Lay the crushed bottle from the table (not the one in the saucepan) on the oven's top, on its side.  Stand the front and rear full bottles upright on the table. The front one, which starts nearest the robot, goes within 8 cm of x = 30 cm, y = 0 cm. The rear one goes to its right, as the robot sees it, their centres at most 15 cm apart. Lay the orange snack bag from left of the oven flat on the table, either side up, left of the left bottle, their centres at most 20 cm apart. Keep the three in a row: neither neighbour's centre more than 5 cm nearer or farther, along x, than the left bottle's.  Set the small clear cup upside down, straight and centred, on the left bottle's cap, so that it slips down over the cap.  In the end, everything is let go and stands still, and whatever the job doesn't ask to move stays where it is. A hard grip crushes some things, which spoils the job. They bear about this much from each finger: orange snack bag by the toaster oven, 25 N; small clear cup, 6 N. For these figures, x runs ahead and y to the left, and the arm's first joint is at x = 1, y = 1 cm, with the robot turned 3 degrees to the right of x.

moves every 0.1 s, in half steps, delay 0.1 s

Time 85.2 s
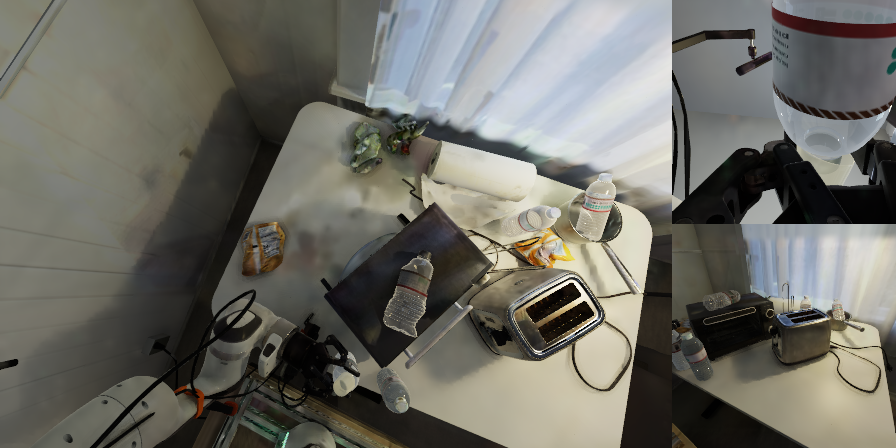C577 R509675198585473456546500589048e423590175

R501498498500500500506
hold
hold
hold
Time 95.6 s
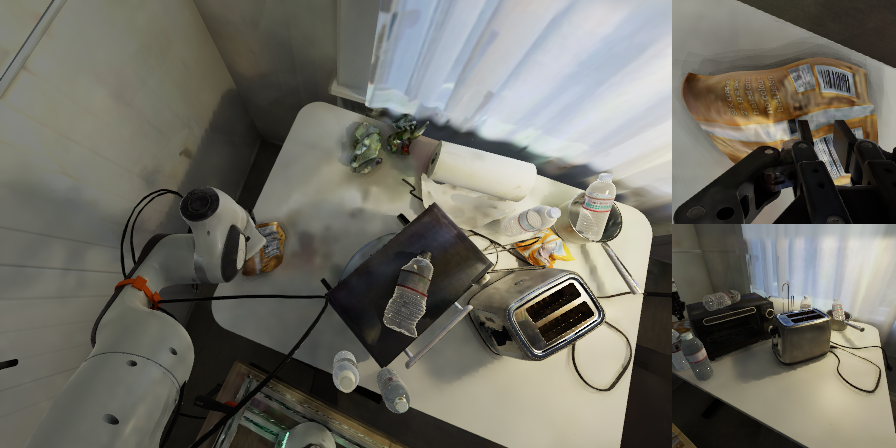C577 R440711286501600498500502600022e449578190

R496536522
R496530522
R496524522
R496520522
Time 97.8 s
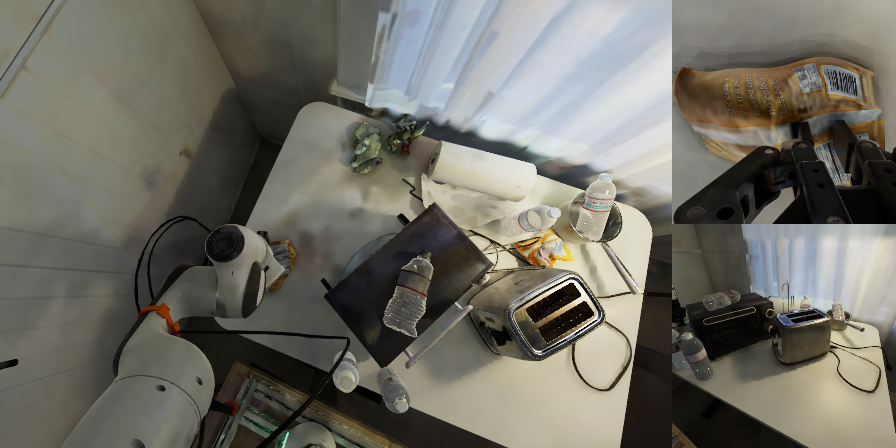C577 R450715271499600502501498600022e455571184

R545500378494496498500
R547502374
R542502383
R541502379
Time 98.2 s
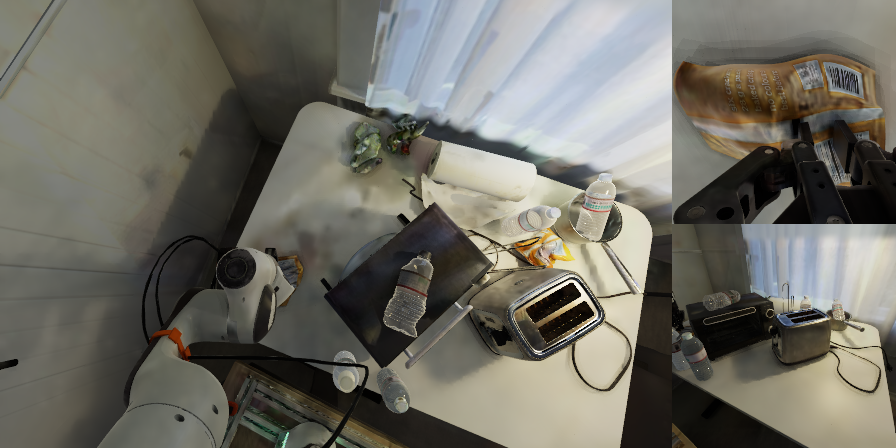C577 R456715259500600502501498600022e461566178

R542502375
R538502382
R534504381
R528504387
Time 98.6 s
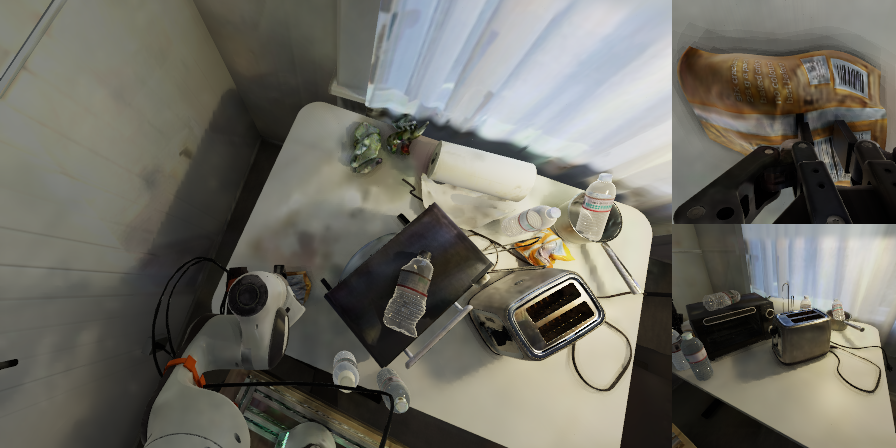C577 R463715248501600502499498600022e468562173

R523504394
R516506402
R510506412497502503500
R505506421
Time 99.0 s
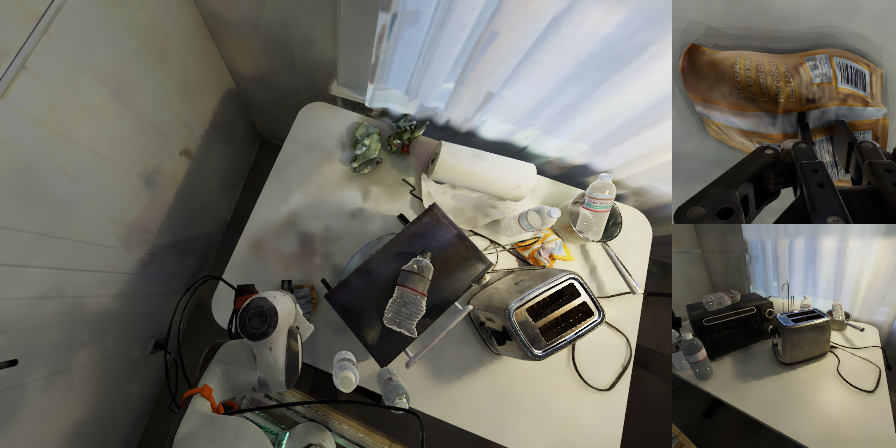C577 R468715239502600502499498600022e475559168

R502506429497502503500
R502508435495502502500
R503508439495502502500
R504508442495502502500
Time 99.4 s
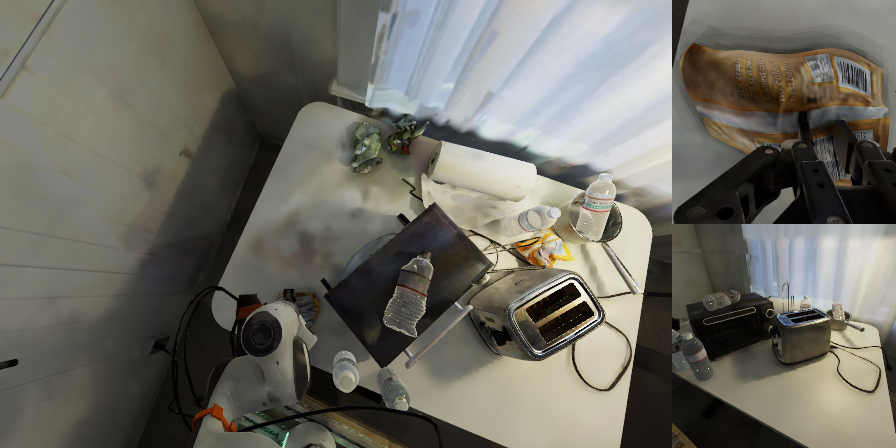C577 R469715234501600502499498600022e480558165

R505508444495502502500
R504508446495502502500
R503508450
R501508456
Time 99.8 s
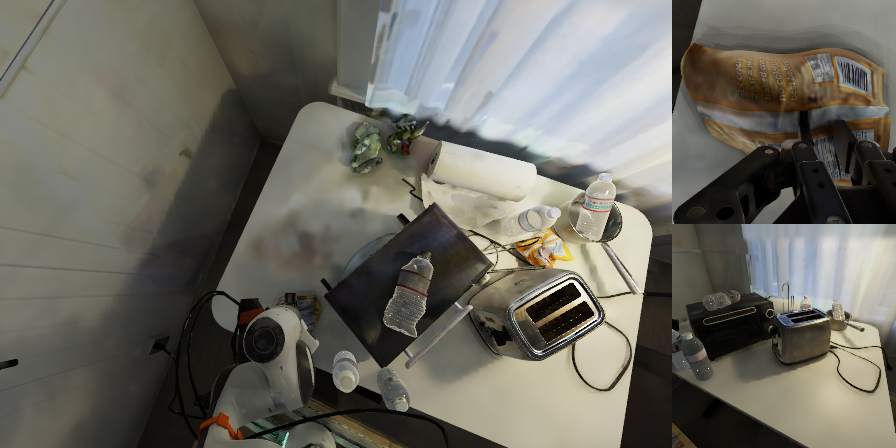C577 R470715231501600502499498600022e483558164

R500508460
R499508461
R500500500500500500500
hold
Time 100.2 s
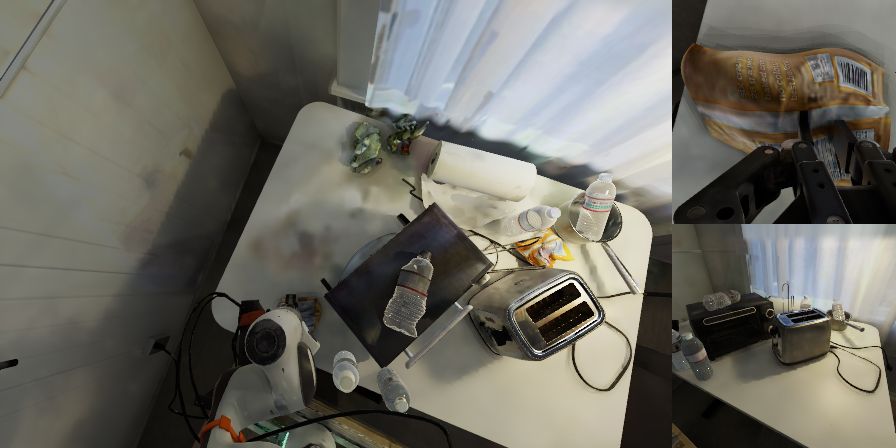C577 R470715231501600501499499600022e484558163

hold
hold
hold
hold
